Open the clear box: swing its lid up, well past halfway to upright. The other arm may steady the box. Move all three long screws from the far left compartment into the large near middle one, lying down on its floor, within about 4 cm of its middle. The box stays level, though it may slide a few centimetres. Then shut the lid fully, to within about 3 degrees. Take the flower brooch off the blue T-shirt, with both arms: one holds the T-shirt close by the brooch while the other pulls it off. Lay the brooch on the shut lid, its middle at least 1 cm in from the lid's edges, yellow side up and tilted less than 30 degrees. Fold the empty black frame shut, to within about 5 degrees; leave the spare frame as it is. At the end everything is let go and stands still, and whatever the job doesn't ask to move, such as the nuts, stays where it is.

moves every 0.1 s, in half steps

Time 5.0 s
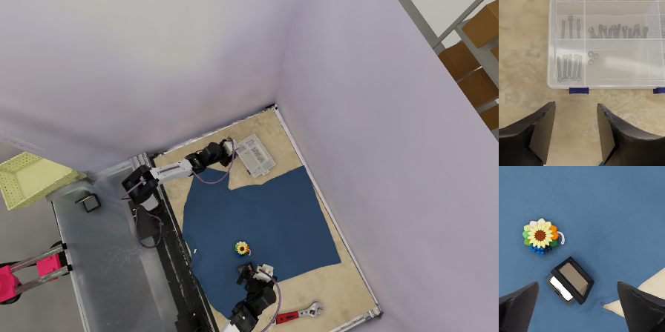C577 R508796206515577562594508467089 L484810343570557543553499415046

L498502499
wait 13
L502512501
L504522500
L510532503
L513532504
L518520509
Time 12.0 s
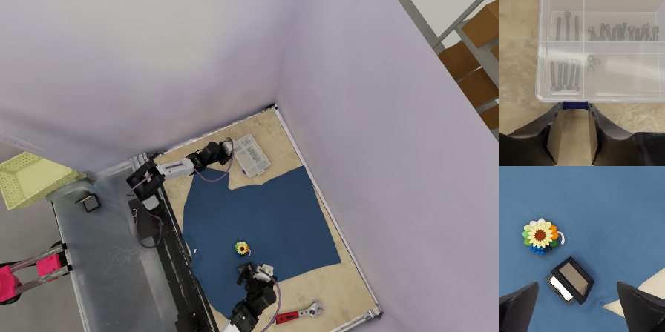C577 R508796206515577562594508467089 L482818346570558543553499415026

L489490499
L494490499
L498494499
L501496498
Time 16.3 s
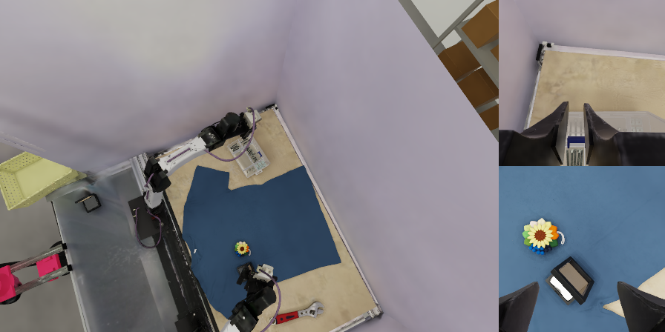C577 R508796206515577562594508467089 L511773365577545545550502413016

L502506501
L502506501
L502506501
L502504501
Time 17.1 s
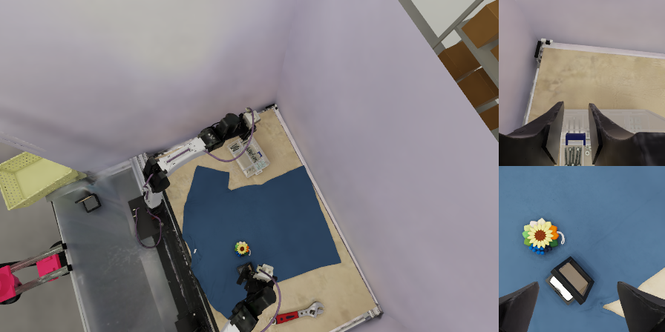C577 R508796206515577562594508467089 L509775363576546545550501414032

L444480468498500504511
L448480470497500505505
L452498474493498510500
L451528473488498516500
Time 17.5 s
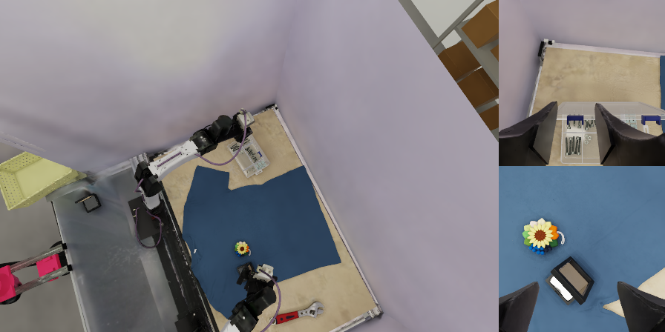C577 R508796206515577562594508467089 L504768360577544546550501414041

L452544474484498519500
L457544479486498520500
L458536481487498518500
L460530482488498516500
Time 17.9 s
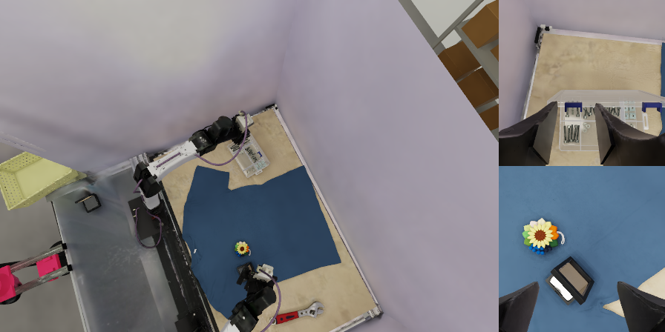C577 R508796206515577562594508467089 L502772358574550544551500414041

L458528481488496514500
L458524481488496514500
L457522483488496514500
L462520486491496513500
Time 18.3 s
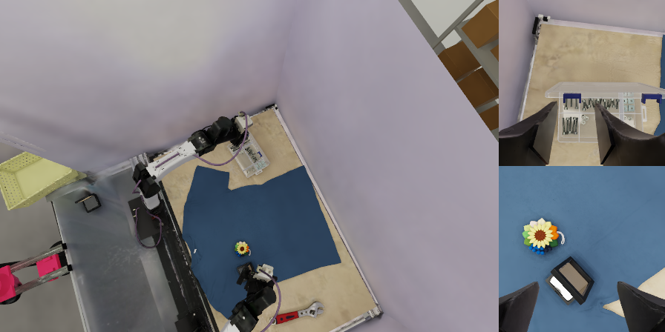C577 R508796206515577562594508467089 L500773356573554543551499414041

L467520490492498512500
L470516492494498508500
L472512493496498509500
L474512494496498507500
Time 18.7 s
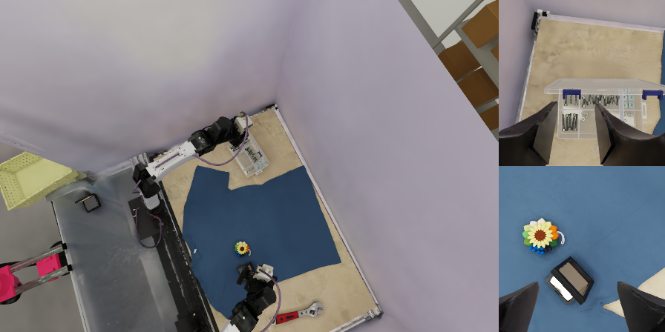C577 R508796206515577562594508467089 L499774356572556542551499414041

L474512494496498507500
L476510495496498507500
L481510497497498505500
L491510500
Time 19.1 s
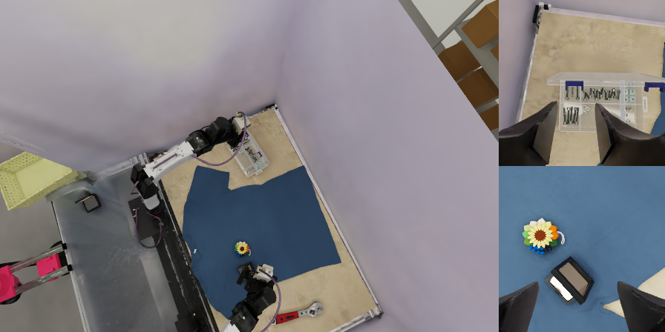C577 R508796206515577562594508467089 L496774355570558542552499415041

L496510500
L500506500
L502504501
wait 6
L510510507
L516520512499502502500
L524530519
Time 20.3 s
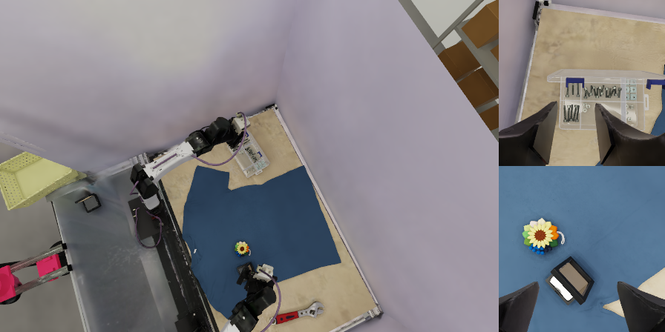C577 R508796206515577562594508467089 L495775355569559542552499415041

L531538524
L532536525499504502500
L534522526
L532506525504504496500
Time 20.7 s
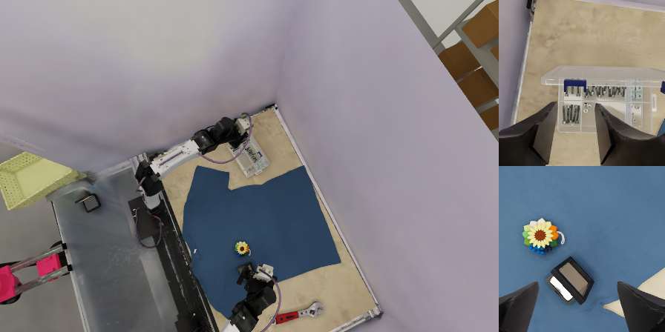C577 R508796206515577562594508467089 L497783357567563540552499415041

L532498525505504494500
L530498521505504494500
L530500521505504494500
L530504521504504493500
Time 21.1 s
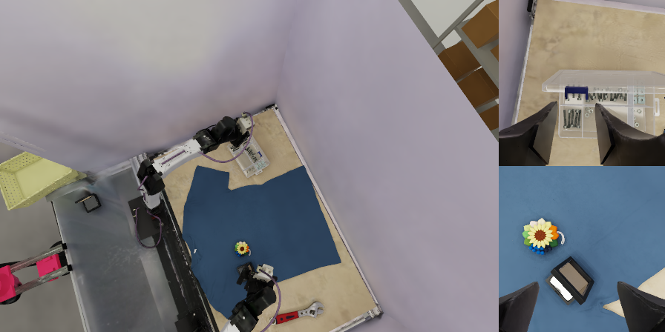C577 R508796206515577562594508467089 L498784358567562540552499415041

L530504521504504493500
L529502519504504493500
L526496515504504493500
L525492512504504493500
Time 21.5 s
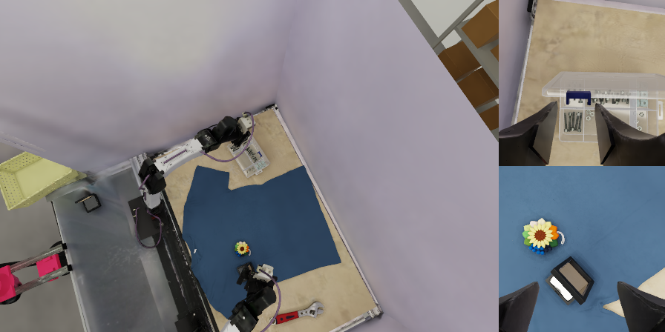C577 R508796206515577562594508467089 L499786359567562541552499415041

L523490512504504493500
L523490512503504495500
L523492512503504495500
L521494508503504495500
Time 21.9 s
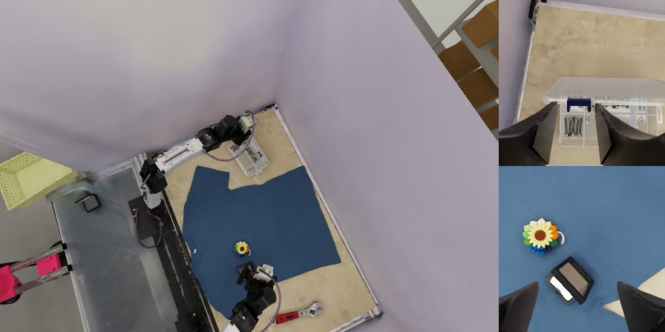C577 R508796206515577562594508467089 L501785360568561541552499414041

L512500504
L504500500
hold
hold
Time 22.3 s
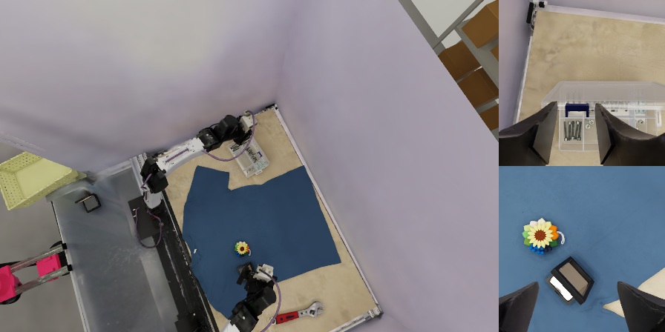C577 R508796206515577562594508467089 L502785360570559540551499414041

hold
hold
L498502499499500502495
L498502499499500502495
L500502500500500500493
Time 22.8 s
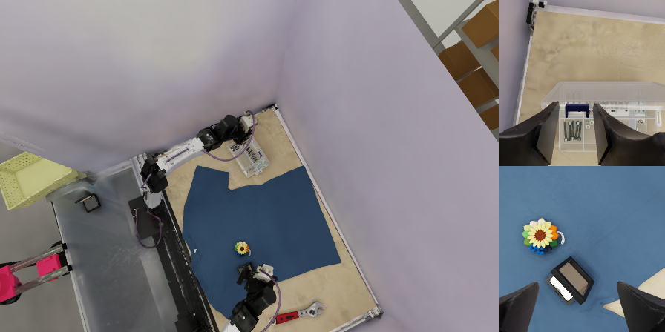C577 R508796206515577562594508467089 L502785360570560540550499414037

L498500499500500500493
L498500499500498500493
L498500499500498500493
L498500499500500500493
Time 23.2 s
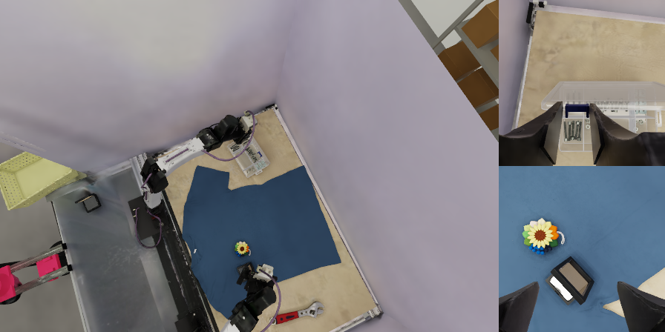C577 R508796206515577562594508467089 L502785360570560540550499414028

L498500499500498500493
L497500501500498500493
L497500501500498500495
L497500501500498500495
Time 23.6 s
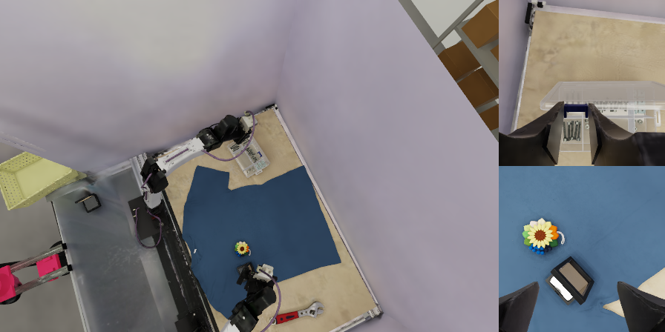C577 R508796206515577562594508467089 L503785360570559540550499413026

L497500501500498500506
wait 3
L508492502503500499500
L516486503
L526480511504500496500
L537476516505500494500
L543474521507500490500
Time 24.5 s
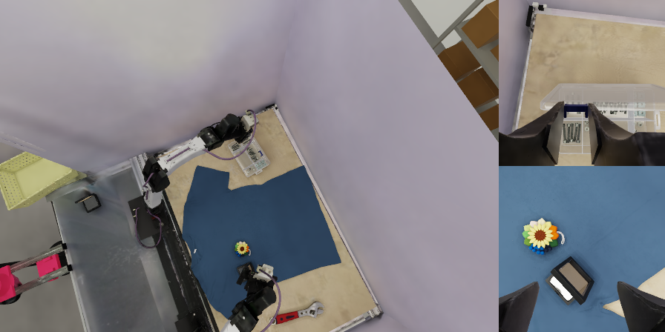C577 R508796206515577562594508467089 L504784362570559540550499414026

L545476522507500490500
L545476522508500488500
L548476521508500488500
L549478522509500487500
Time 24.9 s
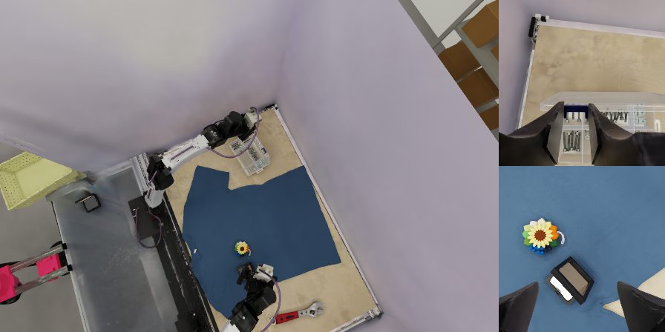C577 R508796206515577562594508467089 L508783365571557541551499414026

L551480523509500487500
L552484521509500487500
L554486522509500487500
L554488522509500487500
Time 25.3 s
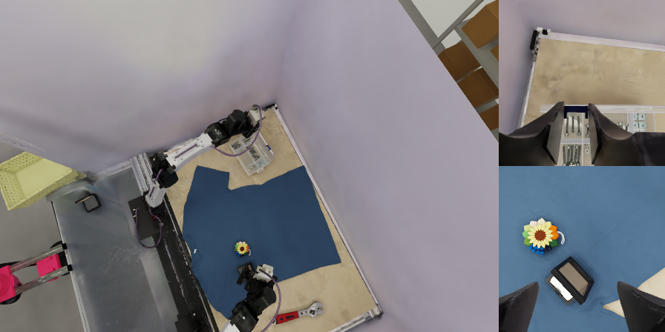C577 R508796206515577562594508467089 L513783368573553543551499414026

L552492521509502487500
L550494520509502487500
L549498518509502487500
L551502519508502488500
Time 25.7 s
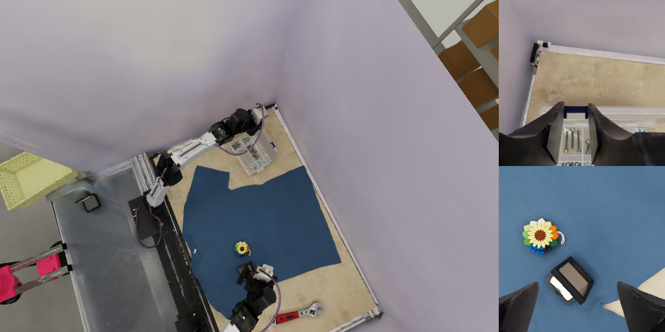C577 R508796206515577562594508467089 L518783372575548544551499414026

L549504518508502488500
L549508518507502490500
L548510515507502490500
L547514514506502492500
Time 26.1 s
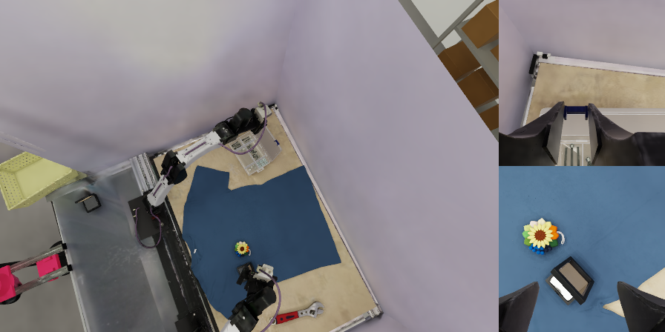C577 R508796206515577562594508467089 L524785375577544546551499414026

L545518513506502492500
L543522512506502492500
L543524512506502492500
L541528511505502494500
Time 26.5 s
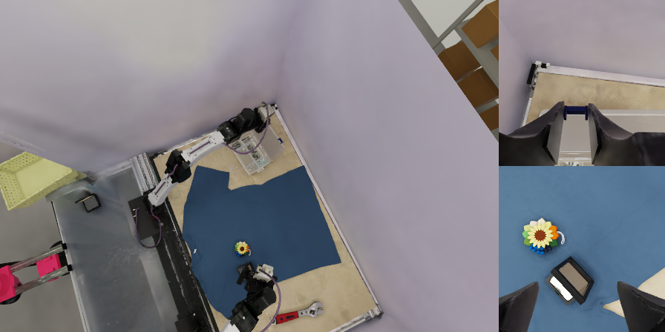C577 R508796206515577562594508467089 L528788378579540547551499414026

L542534510505502494500
L540538509504502496500
L539540508504502496500
L535546506
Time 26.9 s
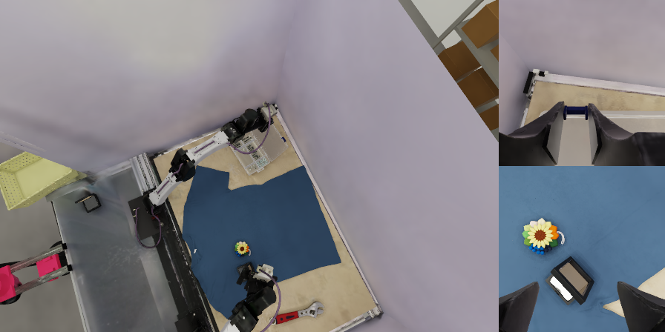C577 R508796206515577562594508467089 L532792381580537548552499414026

L533548505504502497500
L530552503
L527556504501502498500
L525560503
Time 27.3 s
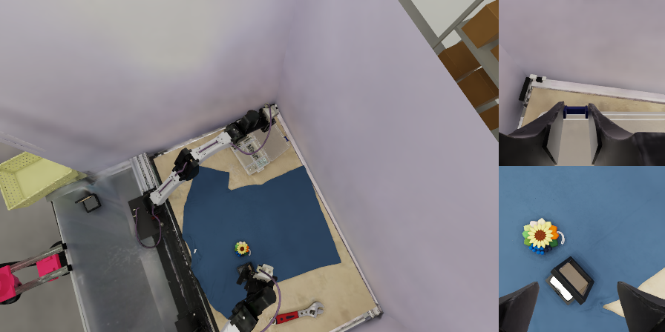C577 R508796206515577562594508467089 L536796383581533549552499414026

L521564502
L520568501499502502500
L517570497
L513560495
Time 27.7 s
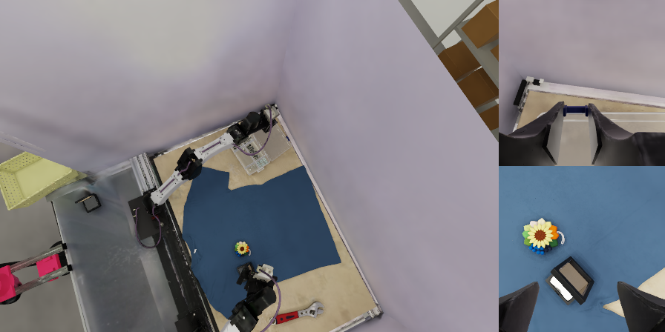C577 R508796206515577562594508467089 L538802385581530549552499415026

L510562494497504505500
L508560493496504507500
L507560490496504507500
L508560488496504507500
